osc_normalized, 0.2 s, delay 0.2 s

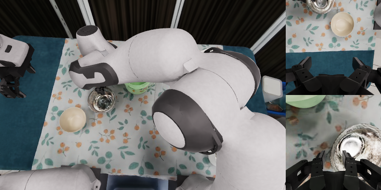R 414 205 55, -20 -1 -98, -98 -5 20, 36. L 311 402 288, -5 1 -100, -100 1 5, 85. Camera 80 7 838, 37 1 -93, 8 -100 2

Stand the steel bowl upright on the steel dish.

[-0.003, -0.004, -0.008, 0.000, 0.000, 0.000, 0.99, 0.000, 0.000, 0.000, 0.000, 0.000, 0.000, -1.00]
